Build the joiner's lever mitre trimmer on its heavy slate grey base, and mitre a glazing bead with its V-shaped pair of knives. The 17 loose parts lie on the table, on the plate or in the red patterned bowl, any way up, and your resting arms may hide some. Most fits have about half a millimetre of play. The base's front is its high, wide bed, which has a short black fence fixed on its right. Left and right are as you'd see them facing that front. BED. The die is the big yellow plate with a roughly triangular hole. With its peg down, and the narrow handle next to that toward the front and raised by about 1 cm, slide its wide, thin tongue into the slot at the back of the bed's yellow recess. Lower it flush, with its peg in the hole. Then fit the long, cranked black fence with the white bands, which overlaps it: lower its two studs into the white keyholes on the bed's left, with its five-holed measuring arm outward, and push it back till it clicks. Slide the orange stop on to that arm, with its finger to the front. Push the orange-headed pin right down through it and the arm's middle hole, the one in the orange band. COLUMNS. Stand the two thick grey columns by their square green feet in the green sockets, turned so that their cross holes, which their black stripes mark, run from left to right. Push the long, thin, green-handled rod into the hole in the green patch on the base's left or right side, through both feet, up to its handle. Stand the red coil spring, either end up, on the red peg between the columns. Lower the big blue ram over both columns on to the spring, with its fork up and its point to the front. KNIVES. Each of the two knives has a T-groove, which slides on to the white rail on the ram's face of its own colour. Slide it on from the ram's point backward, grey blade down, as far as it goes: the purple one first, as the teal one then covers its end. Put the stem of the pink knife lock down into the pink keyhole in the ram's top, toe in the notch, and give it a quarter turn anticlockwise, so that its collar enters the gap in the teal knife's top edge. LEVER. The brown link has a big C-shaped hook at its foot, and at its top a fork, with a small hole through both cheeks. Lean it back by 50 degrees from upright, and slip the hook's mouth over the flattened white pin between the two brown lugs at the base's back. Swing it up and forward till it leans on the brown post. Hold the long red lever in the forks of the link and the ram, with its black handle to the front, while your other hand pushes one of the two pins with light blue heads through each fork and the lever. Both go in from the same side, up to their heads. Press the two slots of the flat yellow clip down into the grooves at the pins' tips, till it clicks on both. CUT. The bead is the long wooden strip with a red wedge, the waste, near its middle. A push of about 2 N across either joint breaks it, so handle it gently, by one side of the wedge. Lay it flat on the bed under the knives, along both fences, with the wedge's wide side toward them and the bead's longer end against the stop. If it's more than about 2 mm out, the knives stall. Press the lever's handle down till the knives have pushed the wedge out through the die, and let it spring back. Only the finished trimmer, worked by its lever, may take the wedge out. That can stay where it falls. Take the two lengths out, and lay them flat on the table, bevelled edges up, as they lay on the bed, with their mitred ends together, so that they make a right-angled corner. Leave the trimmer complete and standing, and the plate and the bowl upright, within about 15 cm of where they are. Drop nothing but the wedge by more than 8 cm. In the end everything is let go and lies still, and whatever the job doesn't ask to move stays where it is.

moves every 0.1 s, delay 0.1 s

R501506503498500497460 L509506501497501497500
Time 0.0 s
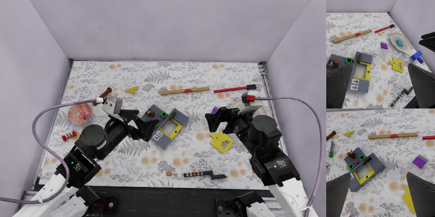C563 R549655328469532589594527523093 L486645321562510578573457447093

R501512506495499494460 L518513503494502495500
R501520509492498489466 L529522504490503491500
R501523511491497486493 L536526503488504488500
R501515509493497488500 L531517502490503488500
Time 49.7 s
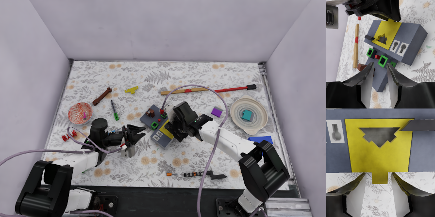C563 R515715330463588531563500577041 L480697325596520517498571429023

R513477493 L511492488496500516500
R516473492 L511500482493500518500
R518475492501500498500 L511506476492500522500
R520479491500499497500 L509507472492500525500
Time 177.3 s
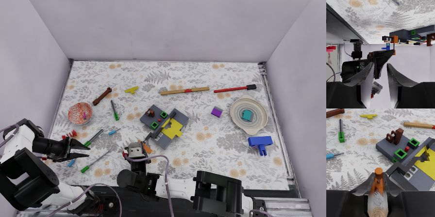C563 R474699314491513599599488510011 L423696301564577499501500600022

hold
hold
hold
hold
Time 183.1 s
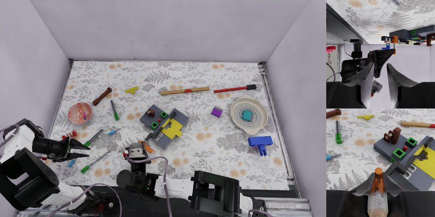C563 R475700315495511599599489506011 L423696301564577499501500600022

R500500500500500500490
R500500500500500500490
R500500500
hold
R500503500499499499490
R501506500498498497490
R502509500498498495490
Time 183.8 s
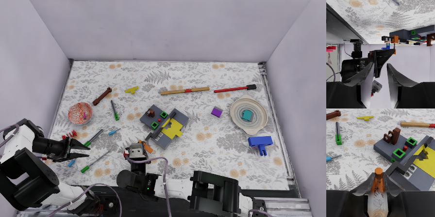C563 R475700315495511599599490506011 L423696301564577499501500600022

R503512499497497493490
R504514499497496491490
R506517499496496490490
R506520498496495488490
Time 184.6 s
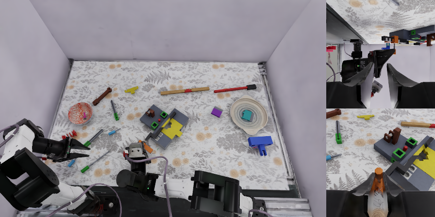C563 R475700315494512599599489507011 L423696301564577499501500600022

R497520492495492492490
R498519496495493493490
R498518498496494494490
R501519499496495493490
R503519501496496492490
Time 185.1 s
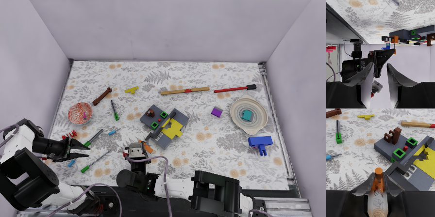C563 R475700315494512599599489507011 L423696301564577499501500600022

R505520500497496491490
R507521500497497489490
R507521498497496489490
R507522496497496488490
R504521495496495490490
R501520494496494491490
R500515495497495494490
R500511497498496496490
R499506498498497498490
R498501499499498499490
R498502499
R498502499
R499502499
R499502499
R498502499
R498502499
R498502499
R498502499
R498505499
R498508499
R498508499
R498511499
R499515500
R499515499499497498490
R499518499499497499490
R499521499499497498490
R499521499499497498490
R498523499498497497490
R499525498498496496490
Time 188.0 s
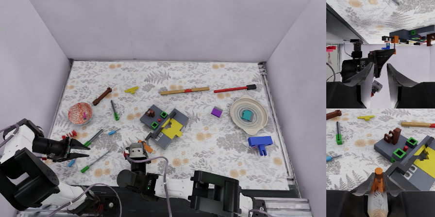C563 R475700315495511599599491506011 L423696301564577499501500600022

R499525498497496495490
R499525498497496495490
R499525497497496494490
R499525497497496495490
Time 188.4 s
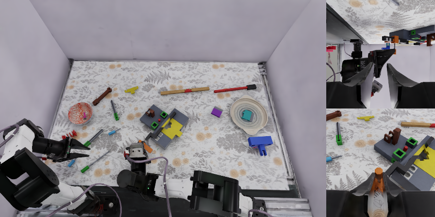C563 R475700315495511599599491506011 L423696301564577499501500600022

R499525498497496495490
R499524498497496495490
R499524498497496495490
R498525497497496495490
R501525498497496493490
R503525499497496491490
R505526499496496489490
R507526499496496487490
R508527498495495485490
R510528497495495483490
R506527494495494484490
R503527491495493486490
R500526490495492488490
R498525491495492490490
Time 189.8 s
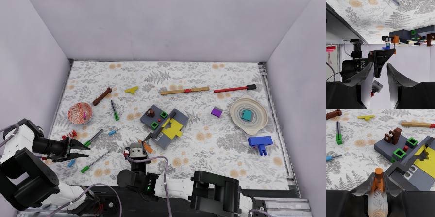C563 R475700315494511599599490507011 L423696301564577499501500600022

R498524494495492491490
R499523497495493492490
R502524498495494490490
R504524500495495489490
R507525500495496488490
R509526500496497486490
R509527497496496485490
R509528495496496485490
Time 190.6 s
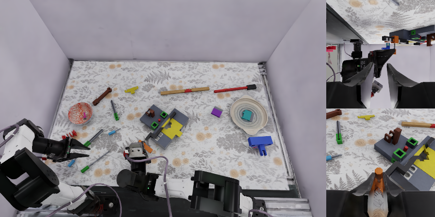C563 R475700315494512599599490507011 L423696301564577499501500600022

R505527494496495487490
R502525493495494489490
R501519495496495492490
R501514497497496494490
R500508498498497496490
R499502499499497499490
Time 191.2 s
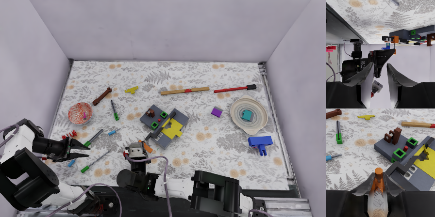C563 R475700315494512599599490507011 L423696301564577499501500600022

R499503499499497499490
R499503499499497498490
R499503499499497498490
R499504498499497498490
R499504499499497498490
R499504499499497498490
R499504499499497498490
R499504498499497498490
R499507498499497498490
R499510499499497498490
R499510499499498498490
R499513499499498498490
R499515498499497498490
R499518499499497498490
R499521499499498498490
R499523499498497497490
R499525498498497496490
R499525498498497495490
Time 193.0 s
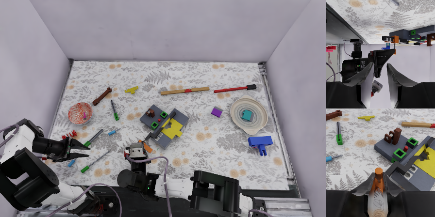C563 R475700315494511599599491507011 L423696301564577499501500600022

R499525498497497495490
R499525498497496494490
R499525498497496494490
R499524498497496495490
R499524498497496495490
R499524498497496495490
R499524497497496495490
R499512499498498498490
R499499501500500500490
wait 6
R498500500
R498500500
R498498499499498500490
R497496499499498499490
R497494498498497498490
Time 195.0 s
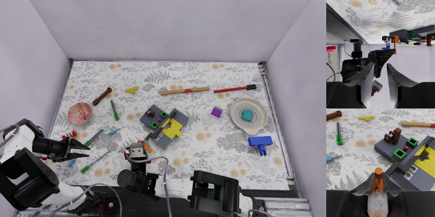C563 R475700315494511599599491507011 L423696301564577499501500600022

R498492498498497498490
R498490498498497498490
R498489498499497499490
R498489499
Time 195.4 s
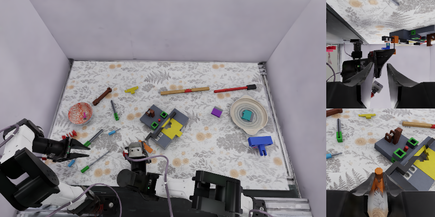C563 R475700315492513599599487509011 L423696301564577499501500600022

R498489499
R498489500
R498489500
R498489500
R498489500
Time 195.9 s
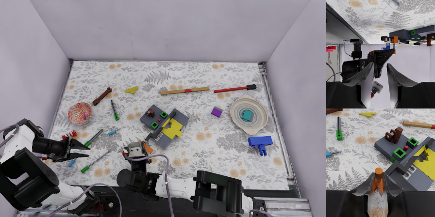C563 R475700315492514599598486510011 L423696301564577499501500600022

R498489500
R498490501
R498490501501501503490
R498490501501501504490
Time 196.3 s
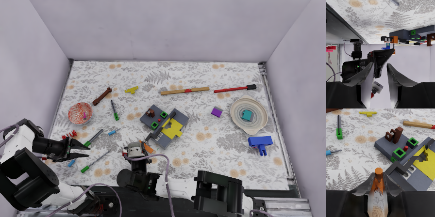C563 R475700314491515598598485511011 L423696301564577499501500600022

R498490500501501504490
R498490501501501504490
R498491501501501504490
R498494501501501503490
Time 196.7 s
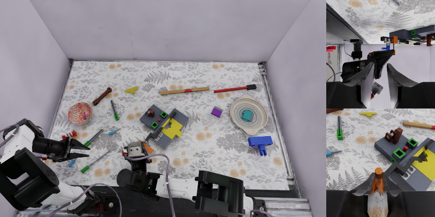C563 R475699314491515598598485511011 L423696301564577499501500600022

R498496501
R499498501
hold
hold
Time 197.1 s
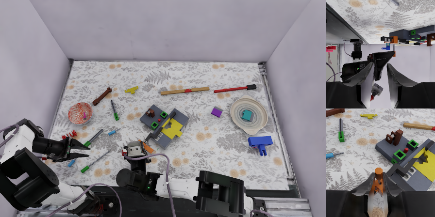C563 R474698314491514599598487511011 L423696301564577499501500600022

hold
hold
hold
hold
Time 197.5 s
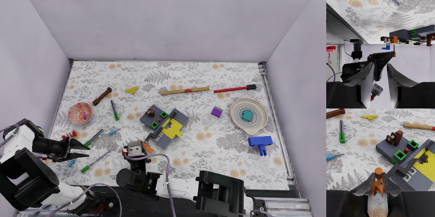C563 R474697315491514599599488511011 L423696301564577499501500600022

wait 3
R501502499500500498490
R502503499500500496490
R502503499500500494490
R503504498500500492490
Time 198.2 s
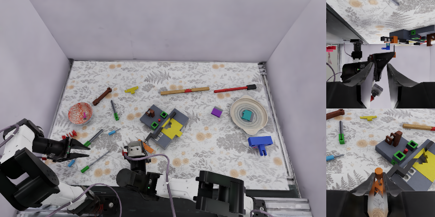C563 R474697315491513599599488510011 L423696301564577499501500600022

R502504498500500493490
R503506498500500493490
R502506498500499494490
R502507498500499495490
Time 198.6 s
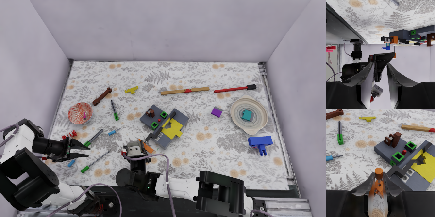C563 R475696315492513599599486510011 L423696301564577499501500600022

R502507498500499495490
R501507498499499496490
R501507498499499497490
R501506498
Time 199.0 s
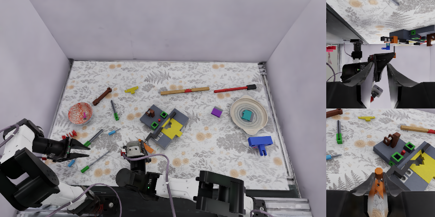C563 R475696315492513599598484510011 L423696301564577499501500600022

R501506498
R501506498
R501506498
R501505499
R501505499
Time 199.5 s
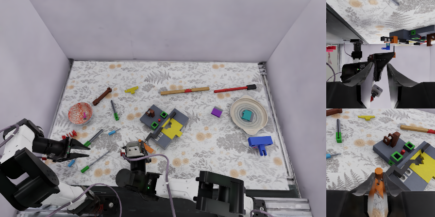C563 R475697314492513599598483510011 L423696301564577499501500600022

R501504500
R500504500
R500503500
R500503500
R500502500
R499502500
hold
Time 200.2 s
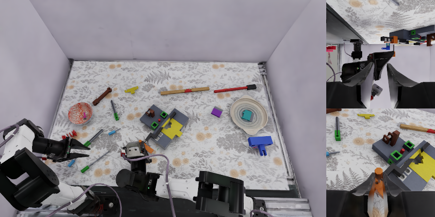C563 R475698314492514599598481510011 L423696301564577499501500600022

hold
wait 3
R498498500500500502490
R497498500500500503490
R496498499500500505490
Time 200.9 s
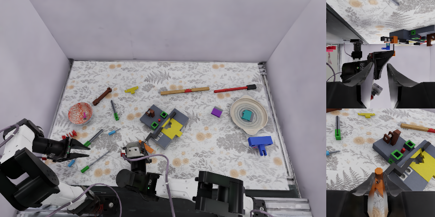C563 R475698314492514599598481511011 L423696301564577499501500600022

R495498499500500506490
R495498499500500505490
R496498499500500504490
R496497499500500503490
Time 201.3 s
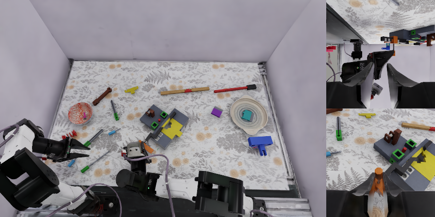C563 R475699314492514599598484510011 L423696301564577499501500600022

R496496499
R496496500
R497496500
R497496500
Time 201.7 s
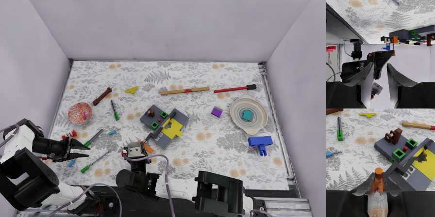C563 R475699314492514599598485510011 L423696301564577499501500600022

R497496500
R497497500
R499498500
hold
hold
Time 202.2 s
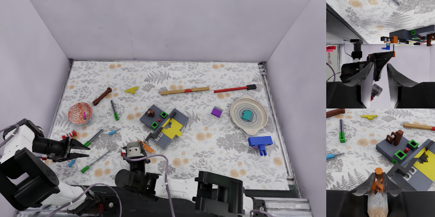C563 R474698314491514599599487511011 L423696301564577499501500600022

hold
R501501500501500498490
R502501500501500496490
R502501500501500495490
R502501500501500494490
R502500500501500495490
R502500501501500495490
R501499501501501496490
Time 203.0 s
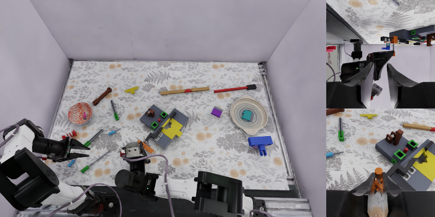C563 R474698314491514599598484511011 L423696301564577499501500600022

R501499501501501497490
hold
R502499500
R502498500
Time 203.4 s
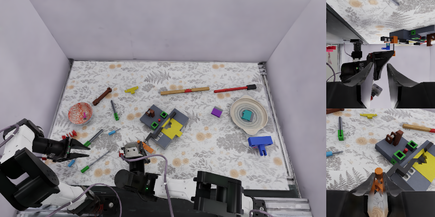C563 R474698314491514599598482511011 L423696301564577499501500600022

R502499500
R502499500
hold
hold
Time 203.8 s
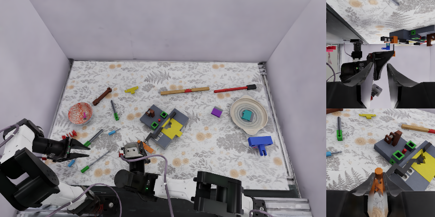C563 R474698314492513599598481510011 L423696301564577499501500600022

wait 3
R500500500499500502490
R499500501499500504490
R499500501499500505490
R499499501499500507490
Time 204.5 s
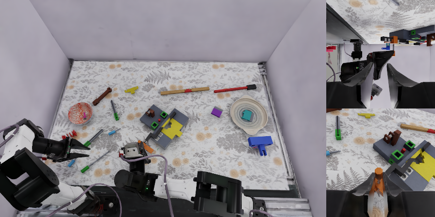C563 R474698314493514599598480510011 L423696301564577499501500600022

R499499501499500507490
R499499501499500506490
R500499501500499505490
R500500501500499504490
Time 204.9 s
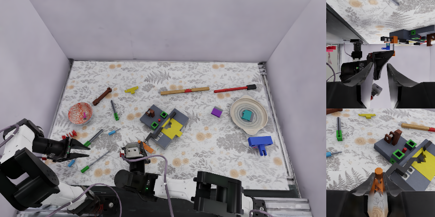C563 R474698314493514599598483510011 L423696301564577499501500600022

R500500501500499503490
hold
hold
hold
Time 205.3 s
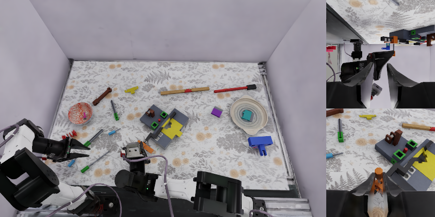C563 R474698314492513599598485510011 L423696301564577499501500600022

R500501501
hold
R499501500
R499502500
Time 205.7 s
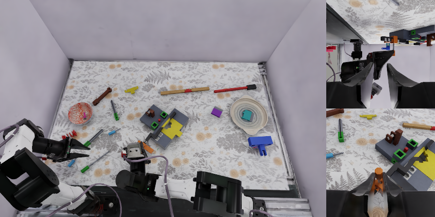C563 R474699314492513599599486510011 L423696301564577499501500600022

R500503500
R500504500
R500504500
R500505500
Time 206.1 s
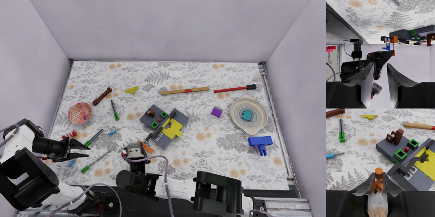C563 R474699314491513599599487510011 L423696301564577499501500600022

R500505500
R500506500
R500506500
R501506500
R501506500
R501506500
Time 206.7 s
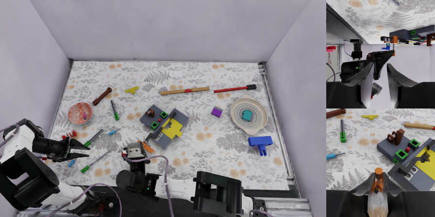C563 R474699314491513599599488511011 L423696301564577499501500600022

R501506500
R501506500
R501506500
R501505500
R501505500
R501505500
R501505500
R501505500
R501505500
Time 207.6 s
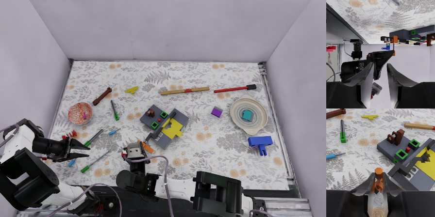C563 R474699314491513599599488511011 L423696301564577499501500600022

R501505499
R501502500500500499490
R500499501
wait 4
R500497500
R501495499499500498490
R501495499
R501495499
R501496499
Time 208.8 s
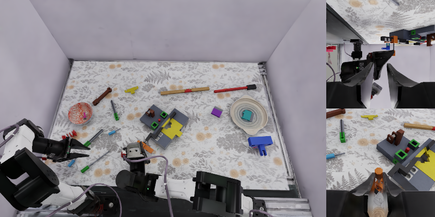C563 R473699314491513599599487511011 L423696301564577499501500600022

R501495500
R501495500
R501495500
R500495499
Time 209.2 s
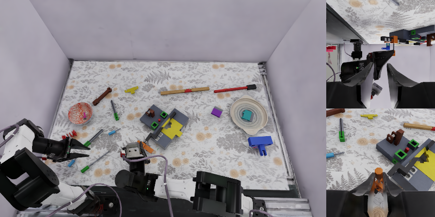C563 R474699314491513599598486511011 L423696301564577499501500600022

R500495499
R499495500
R499496501
R499496501
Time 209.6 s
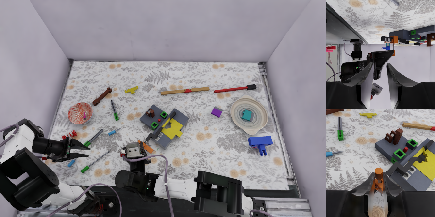C563 R474699314492514599598484511011 L423696301564577499501500600022

R499496500
R499496500
R498496500
R499496500
R499496500
R499497500
R499497500
R499497500
R499497500
R499497500
R499497501
R500497501
R500497500
R500498500
hold
